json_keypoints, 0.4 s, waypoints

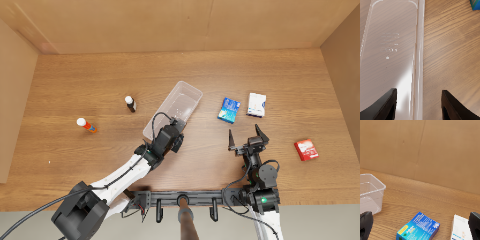R 243 -218 203, 99 15 -2, 15 -97 18, 95. L 270 33 90, 56 -36 -74, -54 -84 0, 43. Camera 52 27 912, 32 -1 -95, -3 -100 0
{"right": {"points": [124.7, -236.3, 205.0, 234.7, -162.3, 192.6, 252.0, -274.2, 212.7]}, "left": {"points": [202.6, 76.3, 179.6, 252.9, 6.2, 90.5, 287.0, 59.3, 90.4]}}

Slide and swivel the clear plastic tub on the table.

{"right": {"points": [124.7, -236.3, 205.1, 234.7, -162.3, 192.7, 252.0, -274.2, 212.9]}, "left": {"points": [202.4, 76.7, 177.9, 252.6, 7.2, 88.4, 286.3, 59.5, 88.3]}}
